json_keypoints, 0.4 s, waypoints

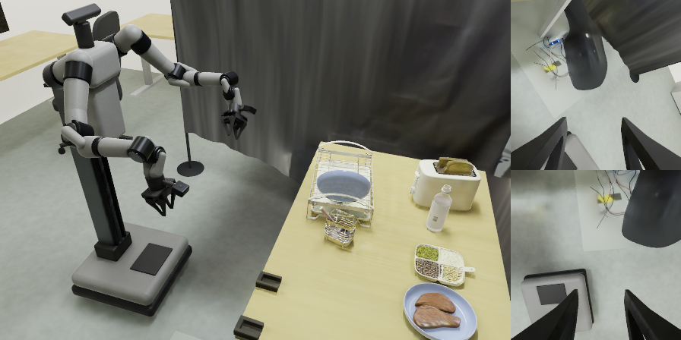R 533 -396 232, 21 -2 -98, -13 -99 -1, 39. L 584 92 258, 21 -80 -57, -51 -58 63, 45. Base. Camera 1113 -1266 1076, -25 79 -56, 95 30 0
{"right": {"points": [507.8, -394.3, 349.3, 536.3, -367.2, 232.2, 528.9, -425.6, 231.6]}, "left": {"points": [559.4, 187.7, 326.4, 567.7, 73.3, 278.6, 600.8, 111.1, 237.7]}, "base": [0.0, 0.0, 0.000]}

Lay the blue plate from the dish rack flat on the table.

{"right": {"points": [508.0, -394.2, 349.4, 536.6, -367.5, 232.2, 528.8, -425.7, 231.7]}, "left": {"points": [560.2, 187.4, 327.5, 567.9, 72.8, 279.7, 601.0, 110.9, 238.3]}, "base": [19.7, -1.1, 0.000]}
